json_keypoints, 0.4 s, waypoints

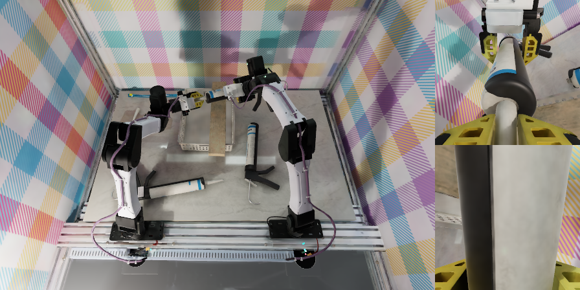R 548 -100 199, 53 41 -75, 73 22 64, 49. L 494 58 214, 35 -94 -5, -74 -24 -63, 16. Camera -189 -9 980, 51 0 -86, -1 -100 -1
{"right": {"points": [485.3, -149.3, 288.7, 523.1, -108.1, 177.0, 573.7, -92.6, 221.1]}, "left": {"points": [452.1, 170.1, 220.8, 480.4, 53.5, 203.0, 506.8, 61.9, 225.6]}}

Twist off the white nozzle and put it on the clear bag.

{"right": {"points": [485.0, -149.7, 290.1, 538.8, -103.7, 192.4, 557.5, -98.0, 208.8]}, "left": {"points": [453.5, 171.4, 222.3, 485.6, 55.4, 218.4, 503.5, 62.3, 212.9]}}
